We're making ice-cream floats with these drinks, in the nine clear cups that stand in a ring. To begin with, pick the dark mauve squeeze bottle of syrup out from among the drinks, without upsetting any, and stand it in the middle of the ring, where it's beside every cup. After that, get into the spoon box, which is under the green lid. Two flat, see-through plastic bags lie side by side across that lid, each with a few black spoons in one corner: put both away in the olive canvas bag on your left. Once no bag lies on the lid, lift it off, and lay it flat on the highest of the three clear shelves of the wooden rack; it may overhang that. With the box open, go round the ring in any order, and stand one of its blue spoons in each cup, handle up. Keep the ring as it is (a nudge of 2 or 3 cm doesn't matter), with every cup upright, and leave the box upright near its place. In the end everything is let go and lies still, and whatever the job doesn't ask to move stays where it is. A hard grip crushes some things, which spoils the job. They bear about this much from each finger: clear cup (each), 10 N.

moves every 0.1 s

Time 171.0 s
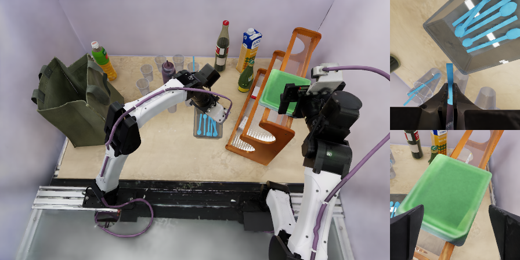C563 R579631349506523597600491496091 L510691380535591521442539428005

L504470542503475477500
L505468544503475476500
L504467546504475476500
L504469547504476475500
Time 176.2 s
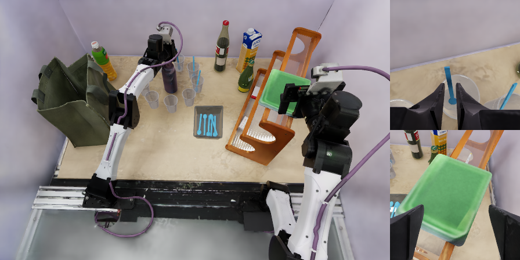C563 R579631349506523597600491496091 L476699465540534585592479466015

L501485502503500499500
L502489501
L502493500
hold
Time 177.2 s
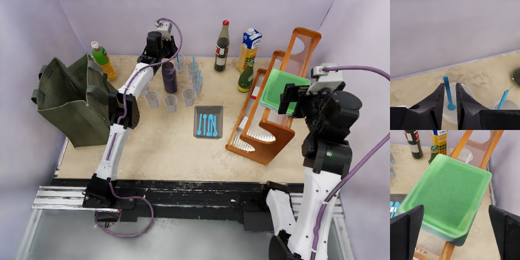C563 R579631349506523597600491496091 L476693466540530587591479466015

L500508498
L500507498
L500506499
L500505499
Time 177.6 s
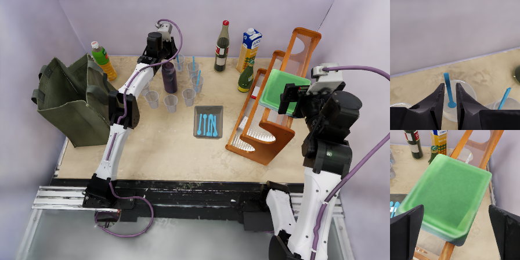C563 R579631349506523597600491496091 L476695465540532586592479466015

hold
hold
L500496501
L501494501
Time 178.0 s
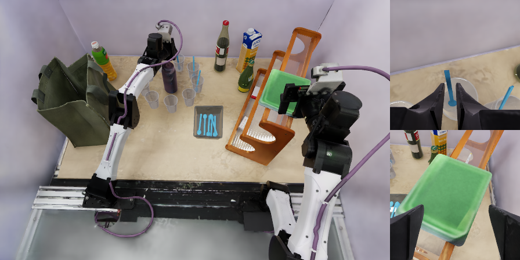C563 R579631349506523597600491496091 L475697465539533586592478466015

L501494501
L501494501
L501495501
L501494501
L499480497503500499500
L498465493505500499500
L498449486505499498500
L499424480507499498500
L500417487510499497500
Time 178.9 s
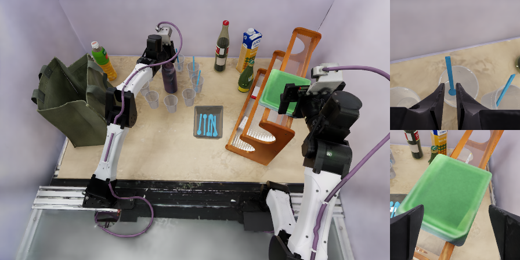C563 R579631349506523597600491496091 L474696461539537584592478467015

L500425493511499497500
L506434485507499498500
L511445474500498499500
L518453463494498501500
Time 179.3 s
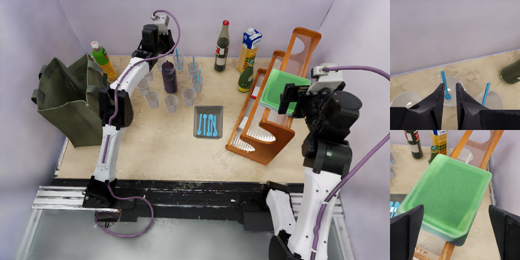C563 R579631349506523597600491496091 L475680458538532587592479468015

L523450456492498501500
L523452454492498501500
L521465453490498502500
L518477453488497503500
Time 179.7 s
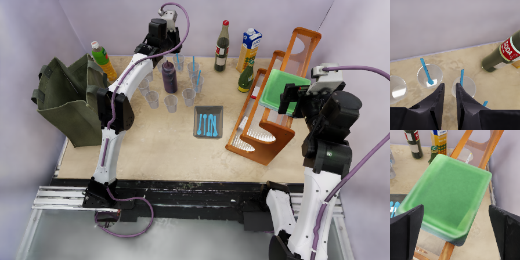C563 R579631349506523597600491496091 L483671447537540584593478469015

L517486453486497503500
L518494452485497504500
L518498452485498504500
L517498452486498504500
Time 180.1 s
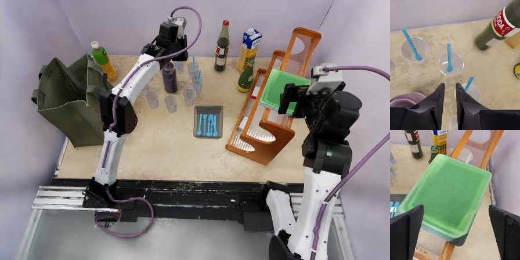C563 R579631349506523597600491496091 L490676434534555576594479473015

L510490463491498502500
L508490465492498502500
L509494464491498502500
L512501459489498504500
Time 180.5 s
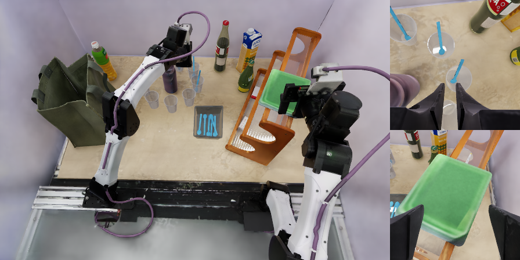C563 R579631349506523597600491496091 L494678426532563571595480475015

L510501465490498503500
L511505462489499503500
L510507462489499503500
L511511459488498504500
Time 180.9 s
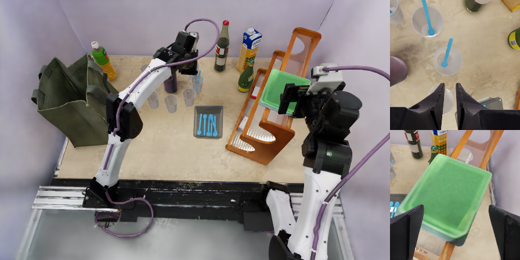C563 R579631349506523597600491496091 L500682417530571564595480477015

L507508466490498504500
L509511462489499504500
L510514461489499504500
L510518458487498505500
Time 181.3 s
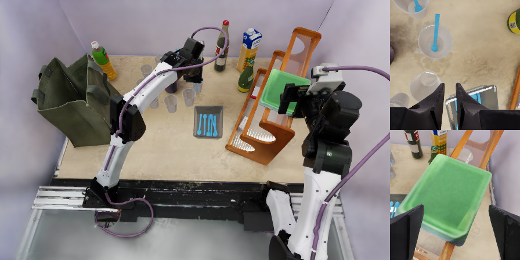C563 R579631349506523597600491496091 L504687408529577557596481478015

L506514464489498504500
L508513463489498503500
L508517463489498503500
L509522458487498504500
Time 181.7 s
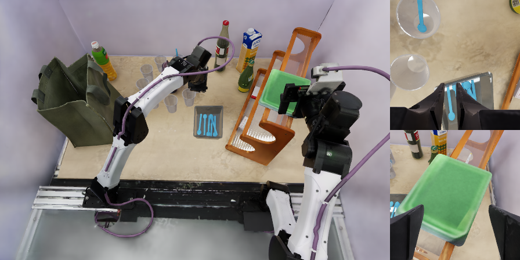C563 R579631349506523597600491496091 L509693399527583550596481480015

L506516464489498504500
L508516463489498503500
L508521463488497503500
L507528462486496503500
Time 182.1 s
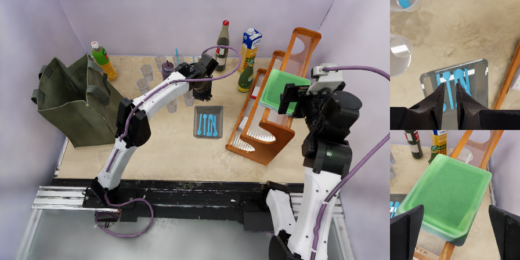C563 R579631349506523597600491496091 L513697390525586544597481482015

L505524466487497503500
L504525469488497502500
L502527472488497503500
L500530474488497503500
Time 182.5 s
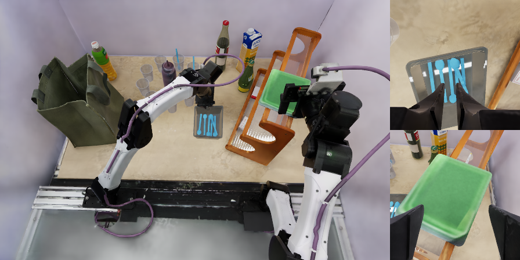C563 R579631349506523597600491496091 L515702384524589538597480486015

L502525477490498502500
L501525478490499503500
L500523480491499503500
L501521483492499502500
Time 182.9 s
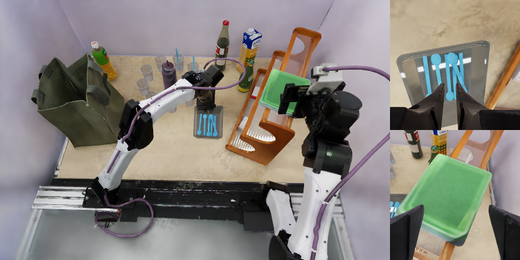C563 R579631349506523597600491496091 L516705381523591534597479489015

L500521483492499503500
L500522483492499503500
L500522483492499503500
L499520484493500503500
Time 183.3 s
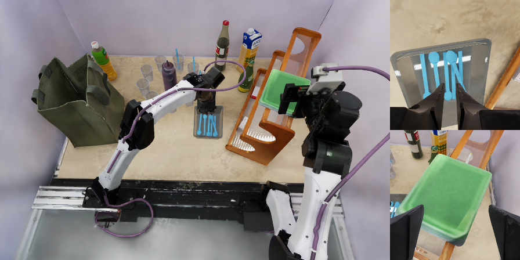C563 R579631349506523597600491496091 L517707379523592532597479491015

L498518486493500503500
L497516488494500503500
L497515489495500503500
L497514489495500503500
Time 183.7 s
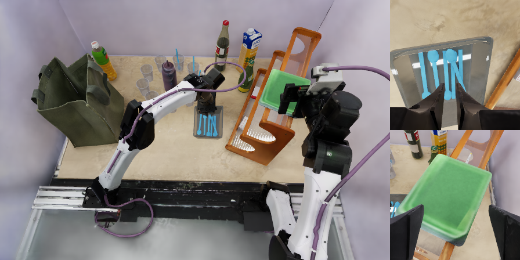C563 R579631349506523597600491496091 L517708378522592531597479491015

L497514490495500503500
L497512491496501503500
L497510492496501502500
L497506494497501502500
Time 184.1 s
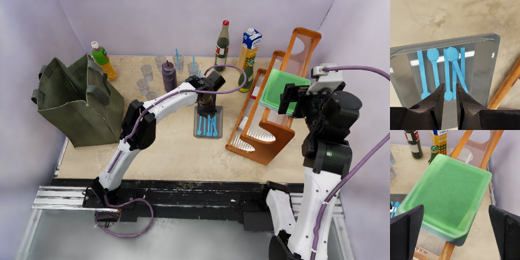C563 R579631349506523597600491496091 L517711377521594528598481492015

L497502496
L498499498
L499498500
L500498500
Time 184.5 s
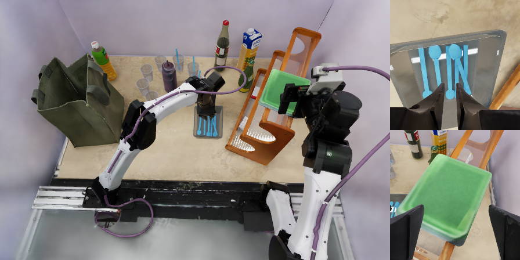C563 R579631349506523597600491496091 L516711376520594527598482492015

L500497501
L501497502
L501497502
L501497502
L501497502
L501497502
L502497502
L502505502500500500500
L502512502499500501500
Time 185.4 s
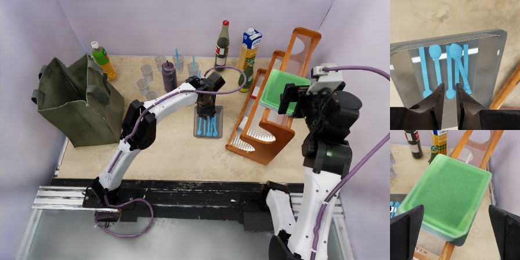C563 R579631349506523597600491496091 L516712376520594526598482492015

L501517502499500502500
L501515501
L501512501499500501500
L502508502
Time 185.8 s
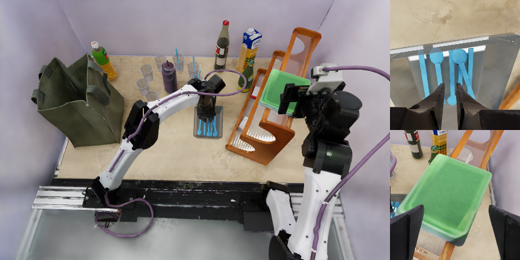C563 R579631349506523597600491496091 L515716375517595524598484492015

L503508502500500500500
L503510502500500501500
L503512503
L503511503499500501500
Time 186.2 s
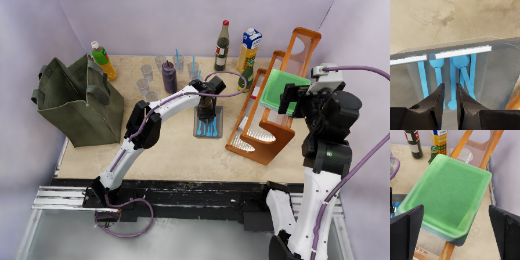C563 R579631349506523597600491496091 L515719375516596523599485492015

L503508502
L503504502
hold
hold
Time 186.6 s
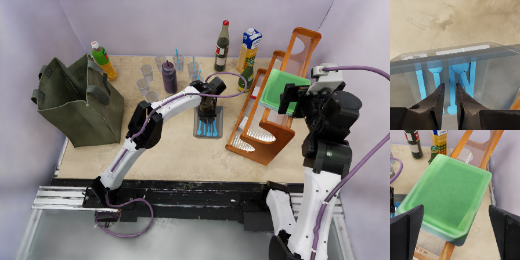C563 R579631349506523597600491496091 L516721376516596523599486493015

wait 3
L500501500500500500495
L500501500500500500495
L500501500500500500492
L500501500500500500494
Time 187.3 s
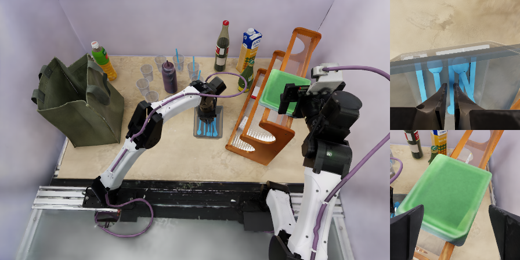C563 R579631349506523597600491496091 L516721376516596523599486493007

L500501500500500500495
L500501500500500500495
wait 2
L498499498500500500504
L497497497
L496488497501500499500
L496479496502500498500
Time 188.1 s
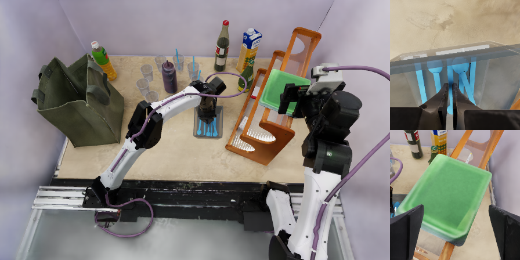C563 R579631349506523597600491496091 L516721376516596523599485492005

L496464496504500496500
L497450497506500494500
L499442499507500492500
L500440501508500491500
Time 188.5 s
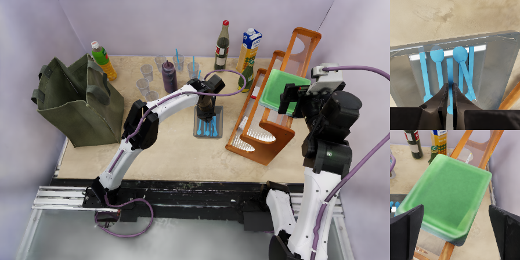C563 R579631349506523597600491496091 L515714375519595525598483492005

L500454500506500493500
L498471498504500496500
L497484498
L497488498
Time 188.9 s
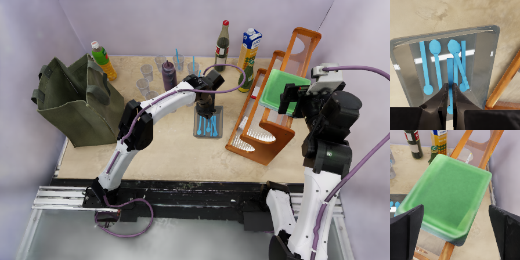C563 R579631349506523597600491496091 L515708375521594528598480492005

L499486499
L499484500502500498500
L499485500
L500485500
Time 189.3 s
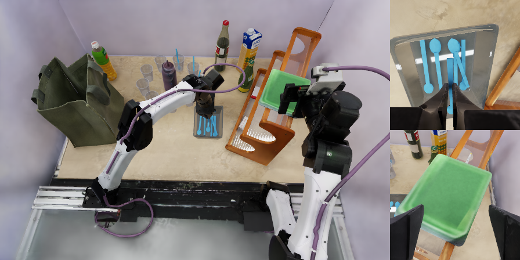C563 R579631349506523597600491496091 L515706375522593529597479491005

L500490500
L499497499
L499503499
L499506499
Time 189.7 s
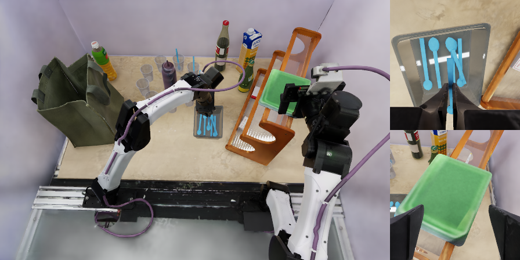C563 R579631349506523597600491496091 L515703375524592530597478491005

L499505499
L499505499
L499505499
L499505499
L499505499
L499504500
L499504500
L493488516506499500500
L488471532513498499500
L482458549519497498500
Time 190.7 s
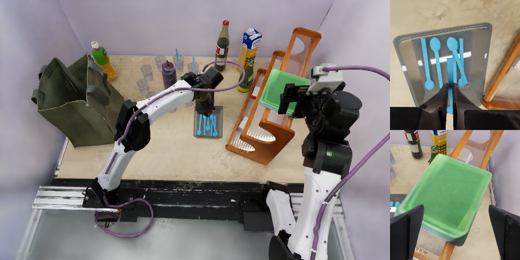C563 R579631349506523597600491496091 L514703376523592531597479490005

L478445564525496497500
L483446558523496496500
L485446556524496496500
L488449550523497496500
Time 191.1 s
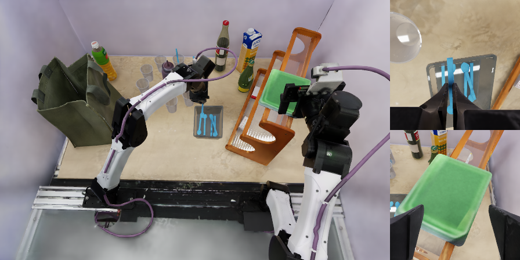C563 R579631349506523597600491496091 L508697389521588543598481491005

L488449552524497496500
L492451545521497495500
L488448550522495495500
L485448554523494495500
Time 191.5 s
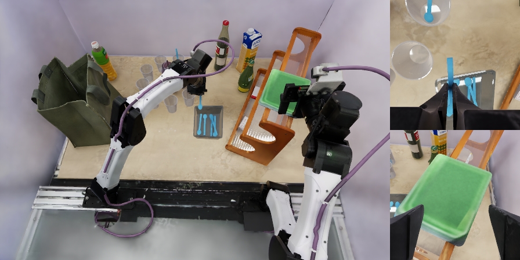C563 R579631349506523597600491496091 L506692398521582553598482489005

L484449557524494496500
L487457548521495496500
L485459549521494497500
L483462550520494497500
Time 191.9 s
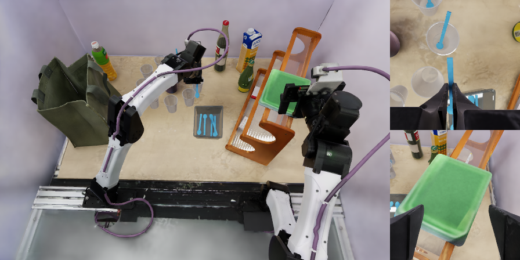C563 R579631349506523597600491496091 L502685408521574564598481490005

L481460554522493497500
L484464548519494497500
L481470549519493498500
L480473549519493498500
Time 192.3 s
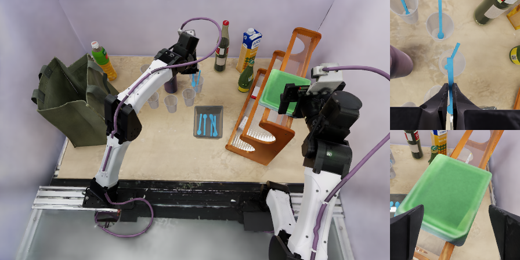C563 R579631349506523597600491496091 L497677418519565573598481492005

L478472552520493498500
L481475545517493498500
L477474546518493498500
L476472547518492498500
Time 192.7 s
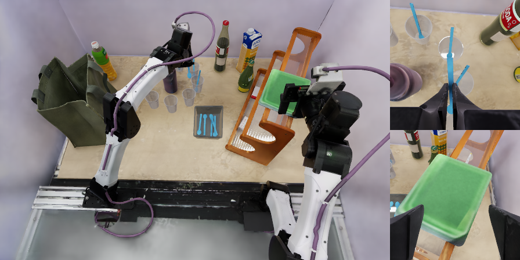C563 R579631349506523597600491496091 L492674428516557580598481494005

L473470550520492498500
L477474543517493499500
L472477542517492499500
L470476542517492499500
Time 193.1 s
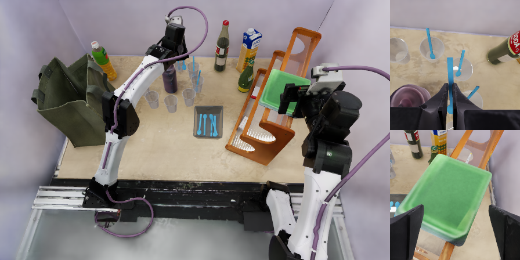C563 R579631349506523597600491496091 L485672437512550586598482497005

L466473546519492498500
L471477539516493499500
L468481539515492499500
L466483538515492499500
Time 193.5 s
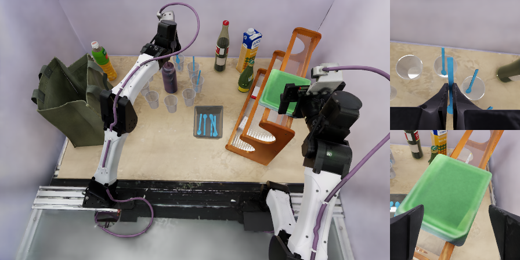C563 R579631349506523597600491496091 L477671446507543590598482501005

L464484541516492499500
L470484534514493499500
L466490534513493500500
L466494532512494500500
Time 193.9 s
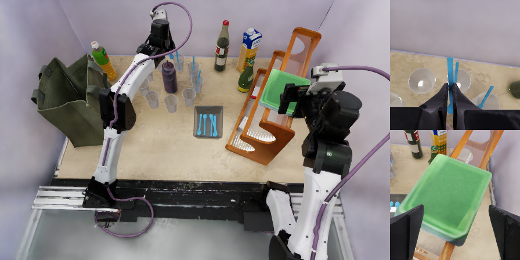C563 R579631349506523597600491496091 L468673453502538592598483505005

L464496534513494500500
L470495529511495499500
L470504527509496500500
L471512526508496500500
